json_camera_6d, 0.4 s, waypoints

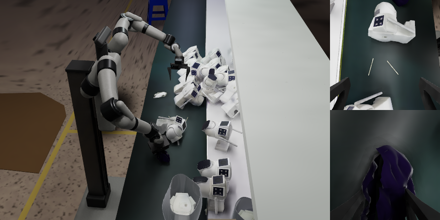R -35 225 1864, -1 57 82, 90 -35 25, 49. L 80 -186 2046, -6 100 -5, -99 -6 8, 89. Camera 1278, 0 -83 -56
{"right": {"position": [-0.035, 0.225, 1.864], "rotation": [-0.429, -0.744, 0.512, 0.903, -0.345, 0.255], "gripper": 0.049}, "left": {"position": [0.080, -0.186, 2.046], "rotation": [-0.082, -0.053, -0.995, -0.995, -0.060, 0.085], "gripper": 0.089}}

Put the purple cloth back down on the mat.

{"right": {"position": [-0.035, 0.225, 1.864], "rotation": [-0.433, -0.746, 0.506, 0.901, -0.349, 0.258], "gripper": 0.085}, "left": {"position": [0.079, -0.187, 2.046], "rotation": [-0.079, -0.054, -0.995, -0.995, -0.061, 0.082], "gripper": 0.089}}
